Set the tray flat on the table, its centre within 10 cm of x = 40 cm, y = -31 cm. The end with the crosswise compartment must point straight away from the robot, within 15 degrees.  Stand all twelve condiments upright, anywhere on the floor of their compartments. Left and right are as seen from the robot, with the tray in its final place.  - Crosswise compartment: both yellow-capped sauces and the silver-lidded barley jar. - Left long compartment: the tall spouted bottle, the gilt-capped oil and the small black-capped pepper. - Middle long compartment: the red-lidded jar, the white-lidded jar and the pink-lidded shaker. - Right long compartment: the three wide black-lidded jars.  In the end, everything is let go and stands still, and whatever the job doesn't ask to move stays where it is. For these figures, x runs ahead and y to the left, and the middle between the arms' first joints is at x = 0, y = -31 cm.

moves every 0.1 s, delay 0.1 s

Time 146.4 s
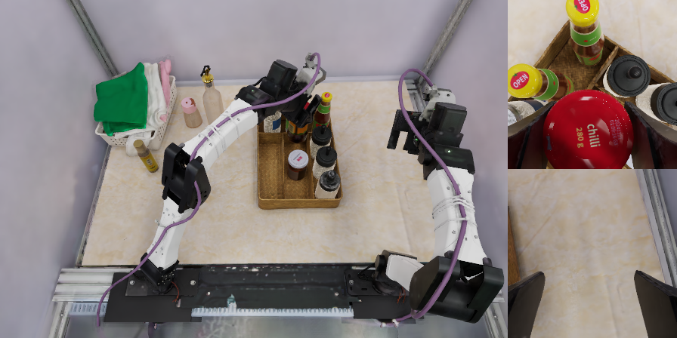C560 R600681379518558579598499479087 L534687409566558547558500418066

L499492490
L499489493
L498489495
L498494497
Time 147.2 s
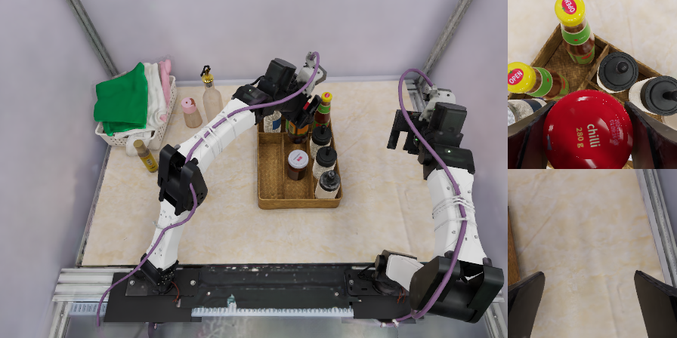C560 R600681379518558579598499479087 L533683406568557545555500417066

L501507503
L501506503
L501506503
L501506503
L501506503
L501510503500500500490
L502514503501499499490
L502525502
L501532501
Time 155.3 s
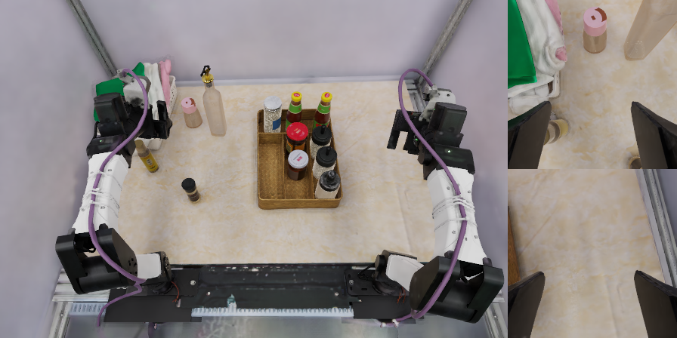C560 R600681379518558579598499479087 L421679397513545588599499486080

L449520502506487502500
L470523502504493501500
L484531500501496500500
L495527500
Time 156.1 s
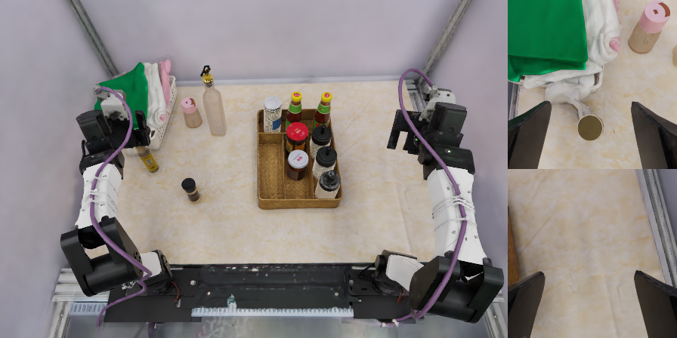C560 R600681379518558579598499479087 L407685398501540592600501499080

L500515498
L501514498497501499500
L501510498
L500504499
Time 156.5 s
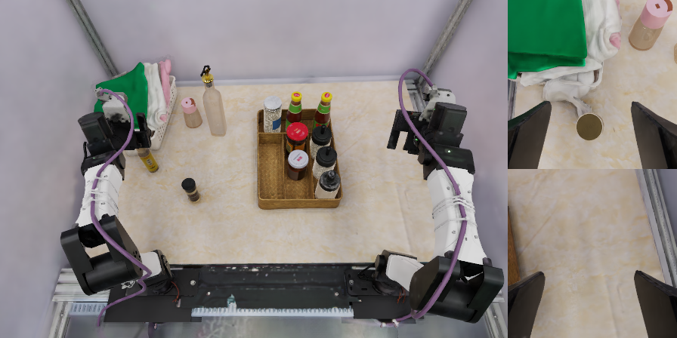C560 R600681379518558579598499479087 L407688397501542591600500499080

hold
hold
hold
hold
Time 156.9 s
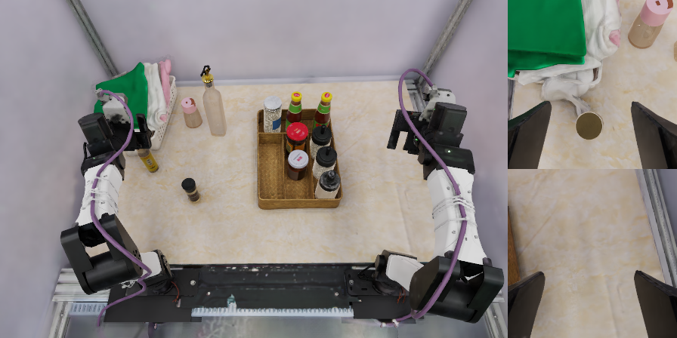C560 R600681379518558579598499479087 L407689397502542591600499498080

L499507501501500501484
L498515502502500501484
L498530501502500501489
L497539502
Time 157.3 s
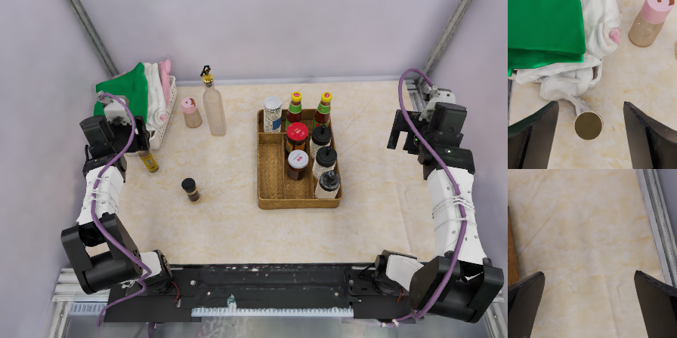C560 R600681379518558579598499479087 L407693397502542591600499498065

L496543503
L496541505503500502500
L496532506504500502500
L497524505504500502500
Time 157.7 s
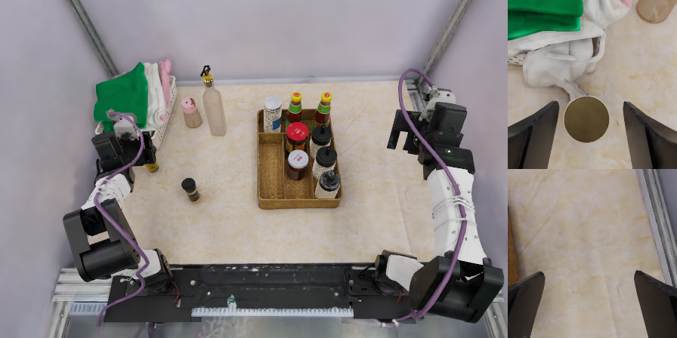C560 R600681379518558579598499479087 L407711395502546589600497499065

L497508506505500503500
L497498506505500503500
L498492506504500502500
L498494504503500502500
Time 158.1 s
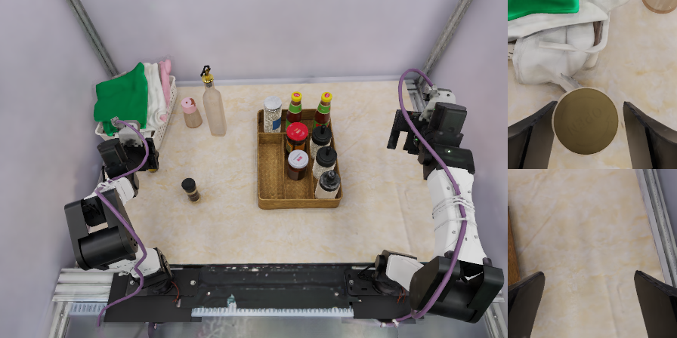C560 R600681379518558579598499479087 L407714396502543590600499499065

L499496502
L499497502
L499498501
hold
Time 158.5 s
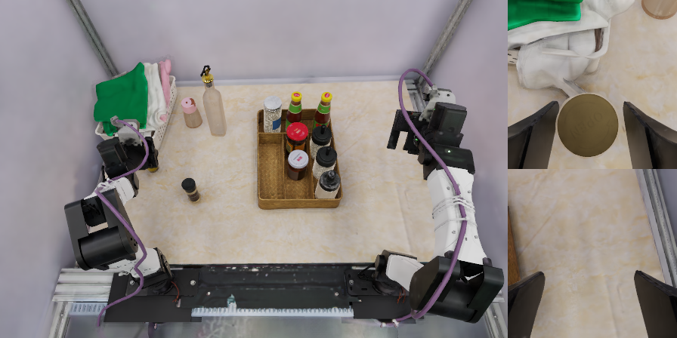C560 R600681379518558579598499479087 L407714396502542591600499499065

hold
L500499501500500500460
L500499501500500500460
L500499501500500500460
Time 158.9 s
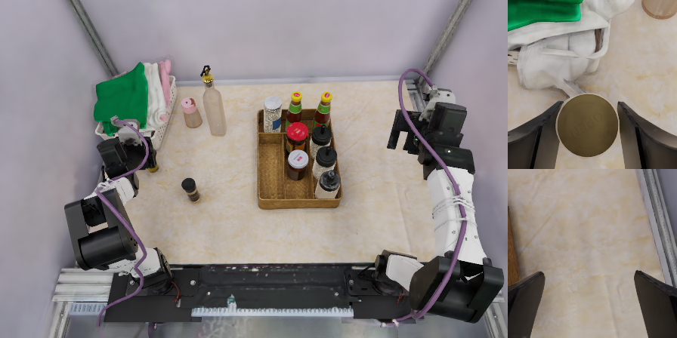C560 R600681379518558579598499479087 L407714396502542591600499498037

L499499500500500500464
L499499501500500500464
L499499500500500500464
L500492500
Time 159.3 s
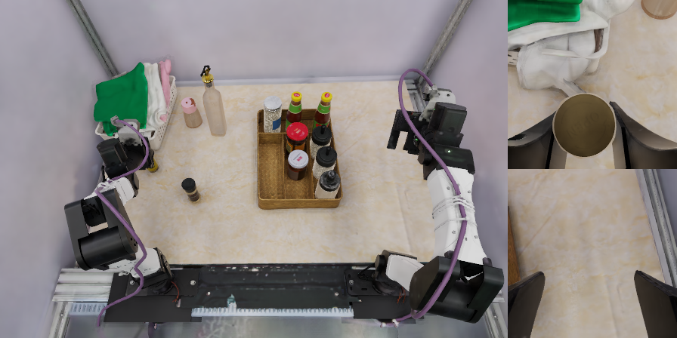C560 R600681379518558579598499479087 L407714396502542591600499498037

L500485499
L499476501
L498467503503500501490
L498468506504500502490
L497469507506500503490
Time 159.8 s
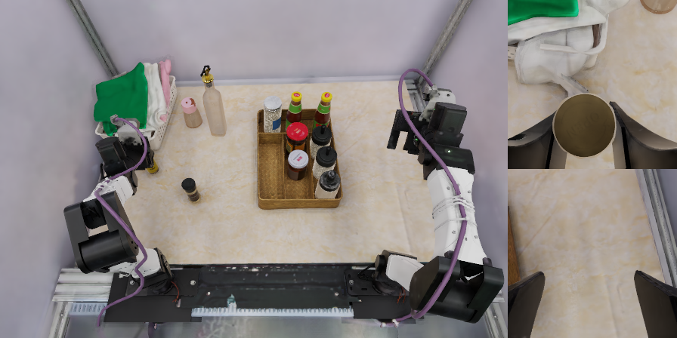C560 R600681379518558579598499479087 L407712395502546589600498498037

L497474507506500502490
L497476507506499502490
L497475508507499502490
L496474509508499503490
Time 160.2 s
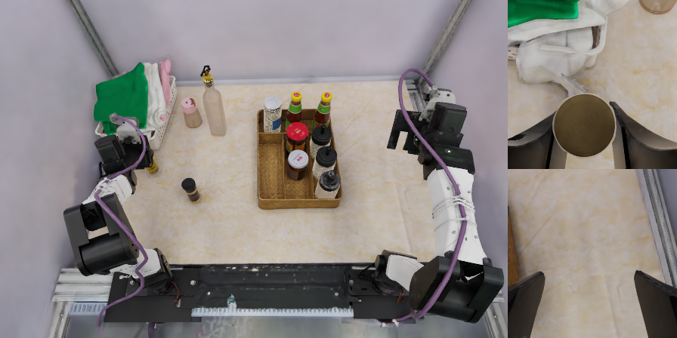C560 R600681379518558579598499479087 L407712395503547588600498498037

L496475509507499503490
L497481507506500502490
L498490505504500501490
L499499502
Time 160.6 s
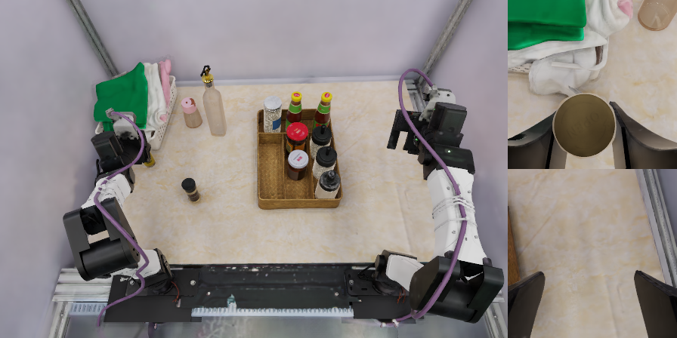C560 R600681379518558579598499479087 L406705397501541591600501498037

L501494499499500499490
L501487498
L508478496498501499490
L515473494498502499490
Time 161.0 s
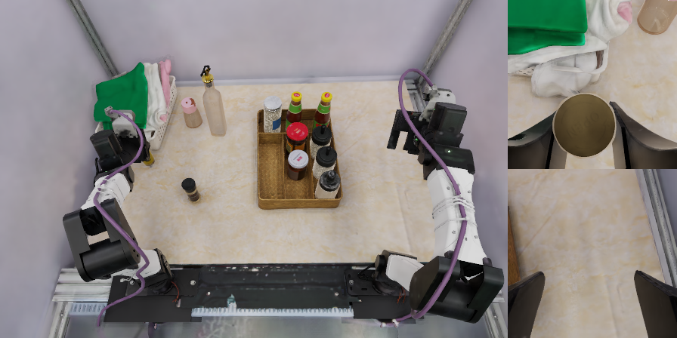C560 R600681379518558579598499479087 L406702397501540591600501498037

L536475489496506499490
L555482484494510499490
L574489480492515498490
L580493477491516498490
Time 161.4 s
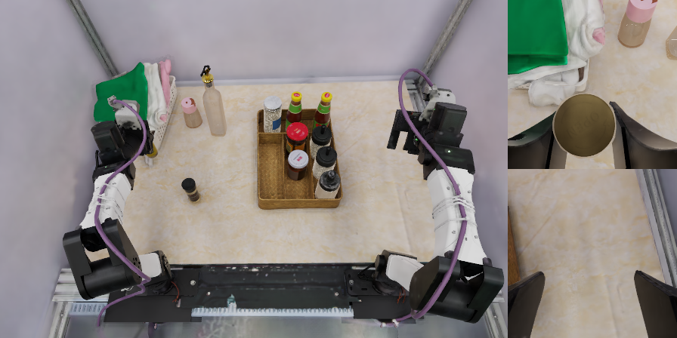C560 R600681379518558579598499479087 L420690395510538592599503488037

L580495479491515499490
L580495481492514499490
L579496485492513500490
L578497488493511500490
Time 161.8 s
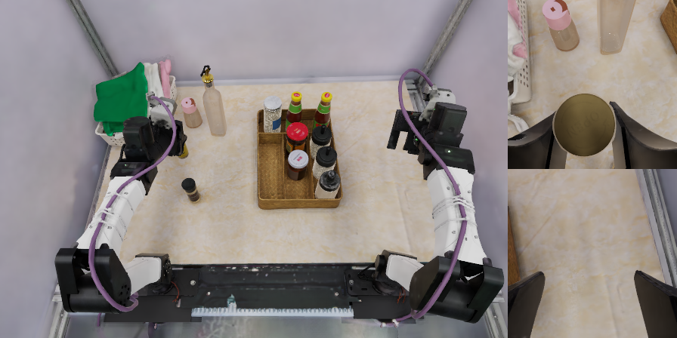C560 R600681379518558579598499479087 L448685390529540587594503467037

L578495494495510500490
L579497500496509500490
L580503503496509500490
L580505504497508500490
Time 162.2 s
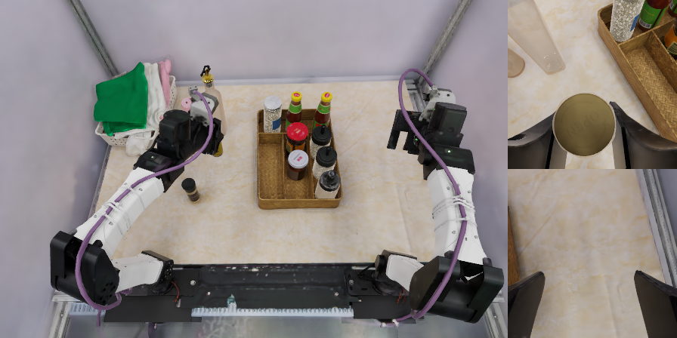C560 R600681379518558579598499479087 L479680388545541579586502449037

L580510503498509500490
L580511504499510499490
L571514504500510498490
L562516503501509497490
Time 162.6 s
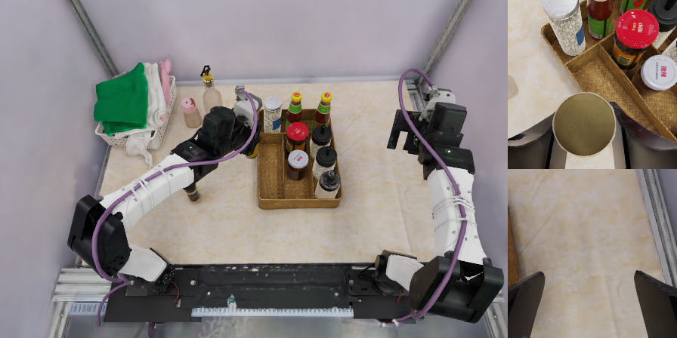C560 R600681379518558579598499479087 L502683387555543572579502439037

L538522502500505498490
L521526502
L509519503
L504515502
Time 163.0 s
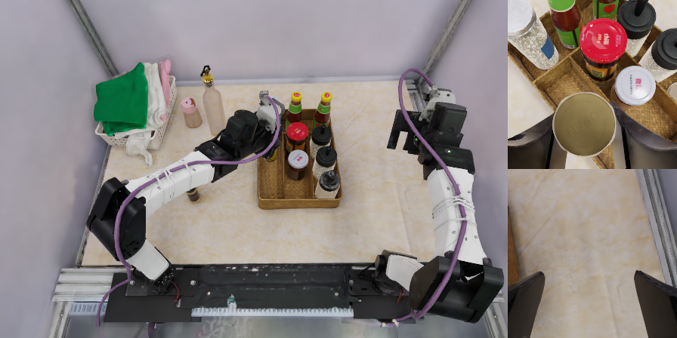C560 R600681379518558579598499479087 L510687388559541569576501435037

L502517499
L501519498497499502490
L501521497496499502490
L500521497496499503490
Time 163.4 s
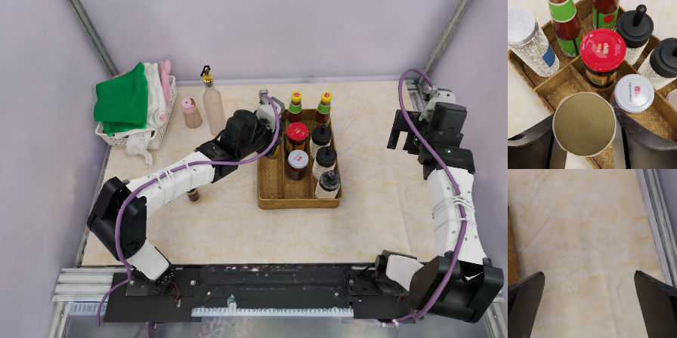C560 R600681379518558579598499479087 L511686388560539570576501435037

L500520497496499503490
L500515497497500502490
L500507498
hold
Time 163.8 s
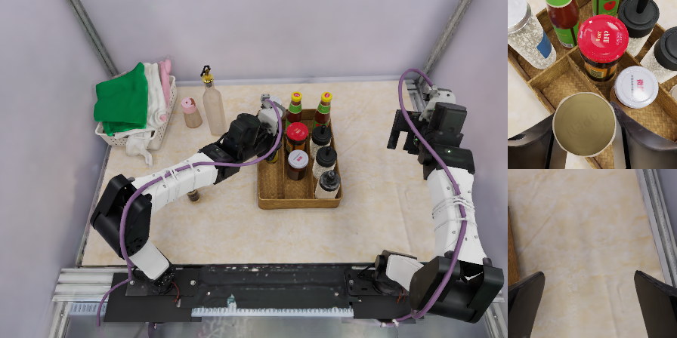C560 R600681379518558579598499479087 L511692387558543569576500435037

L501497500
L501497500
L501497500
L501497500
L501497500
L501497500
L501497500
L501497500
L500498500
L500501500501500499490
L500505499502499498490
L500521498
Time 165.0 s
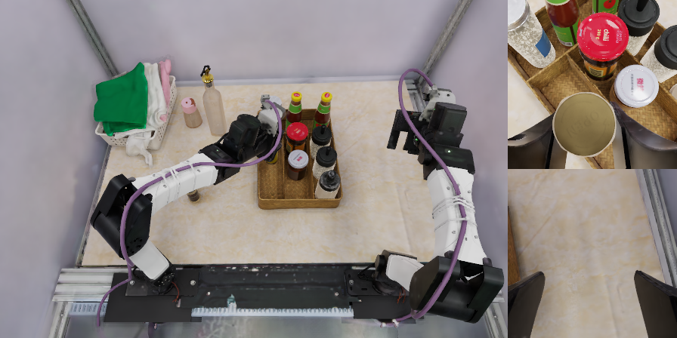C560 R600681379518558579598499479087 L511692388559542569576500435037

L500536496501500499490
L500545498
L501548501
L501538503
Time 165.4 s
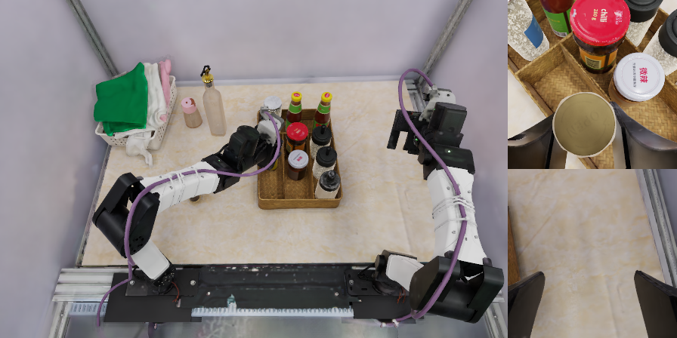C560 R600681379518558579598499479087 L511704386559542569576500435037

L501526503
L500514503502499499490
L500510503501499499490
L498510501
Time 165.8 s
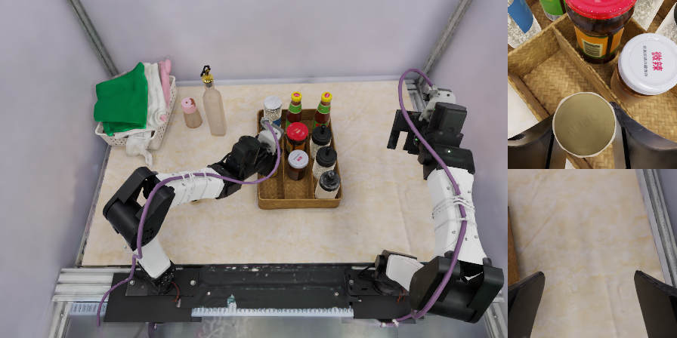C560 R600681379518558579598499479087 L511710386559541569576500435037

L497511500
L496512499
L497510499
L497510499
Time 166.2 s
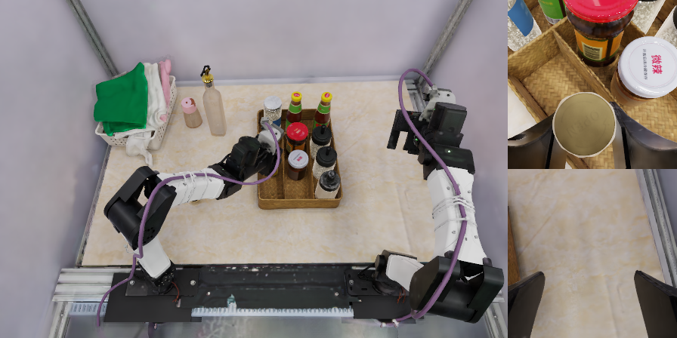C560 R600681379518558579598499479087 L511711386559541569576500435037

L496510499
L496510499
L497507500
L498503501
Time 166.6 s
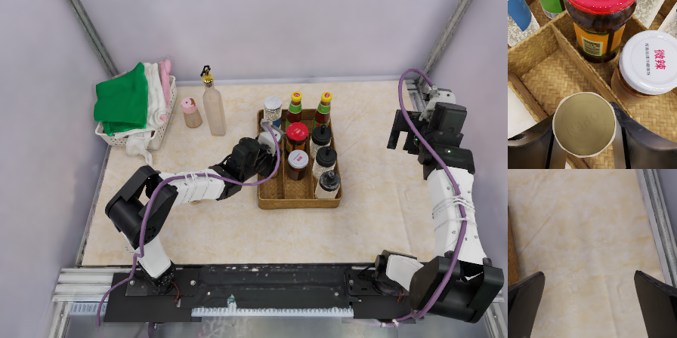C560 R600681379518558579598499479087 L511712386559542569576500435037

L498503501
L498503500
L498503500
L498503500
L498503500
L498503500
L499502500
L499502500
L499503500
L499502500500500501518
L499503500500500501518
L499502499500500501518
